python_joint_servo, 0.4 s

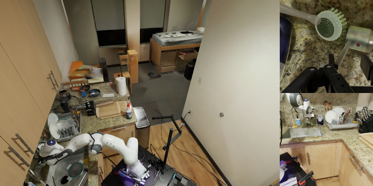R joints 32 57 10 -61 1 156 -17, 712 584 275, 40 47 -79, -77 64 -1, 45. Camera -483 492 1614, 50 -63 -59, -79 -62 0
arm.servo_j([0.563, 1.002, 0.178, -1.067, 0.012, 2.722, -0.297])
arm.gripper.move(0.045)

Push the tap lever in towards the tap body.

arm.servo_j([0.608, 0.907, 0.148, -1.191, 0.003, 2.750, -0.215])
